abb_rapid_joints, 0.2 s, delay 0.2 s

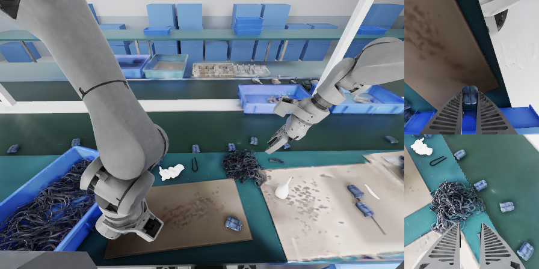R joints 52 -68 -140 -108 59 -39 36, 359 -262 112, 15 31 -94, 90 -44 0, 44. L joints -50 12 143 -152 -109 59 33, 76 259 63, 14 35 -93, -92 40 1, 29. Base. Camera -108 23 596, 75 -1 -67, -1 -100 0
T_ROB_R: MoveAbsJ [52.3,-68.0,-140.1,-108.3,58.8,-38.9,36.1], vmax, fine, tool0;
T_ROB_R: g_MoveTo 44.4;
T_ROB_L: MoveAbsJ [-49.6,12.4,143.1,-152.3,-108.5,58.7,32.7], vmax, fine, tool0;
T_ROB_L: g_MoveTo 28.6;
Set_base [0.0,0.0,0.0];

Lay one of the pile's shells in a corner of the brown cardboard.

T_ROB_R: g_MoveTo 45.9;
T_ROB_L: MoveAbsJ [-47.6,9.3,143.9,-150.9,-115.3,54.5,38.7], vmax, fine, tool0;
T_ROB_L: g_MoveTo 23.9;
